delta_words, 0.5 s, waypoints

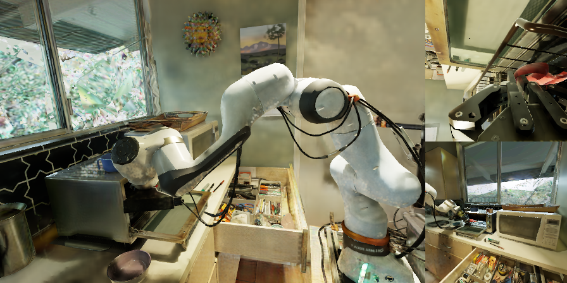R -214 346 744, -2 66 75, -100 1 -4, 11. Camera 508, -1 22 98, 100 5 0

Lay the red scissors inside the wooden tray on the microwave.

R left 1 down 4 away 1 tipleft 1 close 11
